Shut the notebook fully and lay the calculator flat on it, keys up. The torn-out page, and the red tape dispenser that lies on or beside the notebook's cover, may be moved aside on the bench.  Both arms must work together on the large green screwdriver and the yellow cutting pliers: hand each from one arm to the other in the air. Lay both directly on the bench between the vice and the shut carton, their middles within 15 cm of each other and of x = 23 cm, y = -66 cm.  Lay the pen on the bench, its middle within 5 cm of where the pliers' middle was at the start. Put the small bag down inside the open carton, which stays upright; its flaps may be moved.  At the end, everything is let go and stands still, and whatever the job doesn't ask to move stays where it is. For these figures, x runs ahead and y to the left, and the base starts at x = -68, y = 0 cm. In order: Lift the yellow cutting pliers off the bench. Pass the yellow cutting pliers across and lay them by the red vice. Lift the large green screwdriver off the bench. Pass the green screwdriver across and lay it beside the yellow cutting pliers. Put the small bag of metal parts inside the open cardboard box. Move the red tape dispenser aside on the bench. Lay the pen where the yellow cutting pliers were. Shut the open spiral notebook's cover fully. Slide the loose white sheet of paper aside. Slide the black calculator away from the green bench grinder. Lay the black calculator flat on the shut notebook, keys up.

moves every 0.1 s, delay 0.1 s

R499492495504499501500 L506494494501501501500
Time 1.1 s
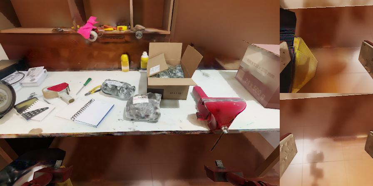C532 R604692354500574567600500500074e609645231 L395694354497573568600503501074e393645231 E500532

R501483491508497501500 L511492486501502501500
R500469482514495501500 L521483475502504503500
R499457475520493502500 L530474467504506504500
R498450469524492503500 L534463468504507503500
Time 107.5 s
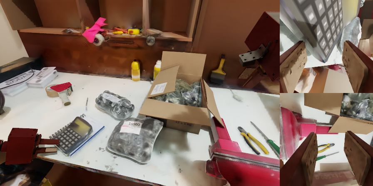C533 R571541328502594535507465594027e594475235 L414620334583544535541410517037e325552250 E500532

L489493496
L484491493
L484491493
L491494496e496495492
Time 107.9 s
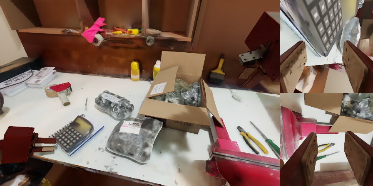C533 R571541328502594535506465594027e594475235 L409618332583545534541411517037e325551249 E500532

L498497499e499495499
L501497501
hold
hold
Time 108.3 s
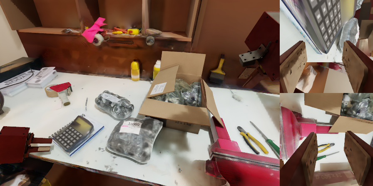C533 R571541328502594535507465594027e594475235 L407617331583544535541410517036e324551247 E500532

hold
hold
hold
hold
hold
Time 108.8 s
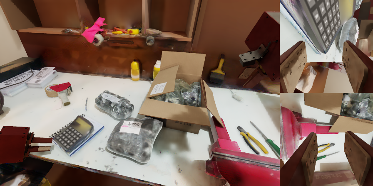C533 R571541328502594535507465594027e594475235 L408617331583544535541410517036e324551247 E500532

hold
hold
hold
hold
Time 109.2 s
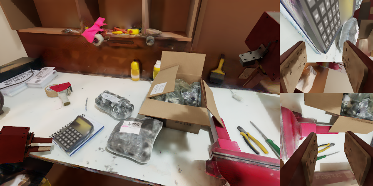C533 R571541328502594535507465594027e594475235 L408617331583544535541410516036e324551247 E500532

hold
hold
hold
hold
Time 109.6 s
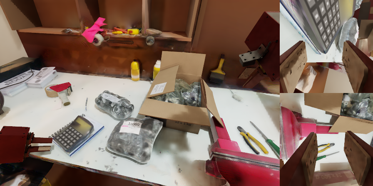C533 R571541328502594535507465594027e594475235 L408617331583544535541410516036e324551247 E500532

done
